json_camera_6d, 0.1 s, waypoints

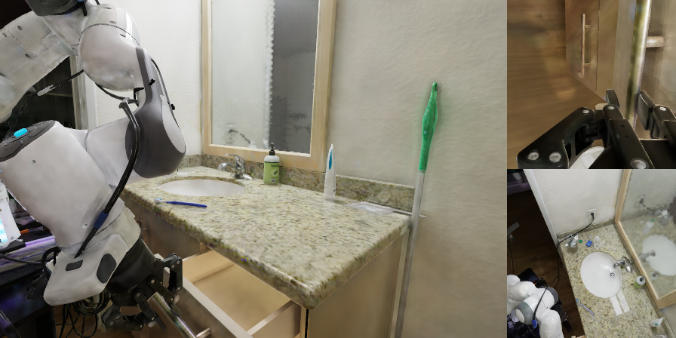R -147 252 431, 31 83 46, 64 -54 54, 25. Camera 240, 2 -99 -16
{"arm": {"position": [-0.147, 0.252, 0.431], "rotation": [-0.699, -0.126, 0.704, 0.645, -0.537, 0.544], "gripper": 0.025}}

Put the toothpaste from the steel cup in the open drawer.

{"arm": {"position": [-0.154, 0.233, 0.423], "rotation": [-0.700, -0.126, 0.703, 0.645, -0.533, 0.547], "gripper": 0.026}}
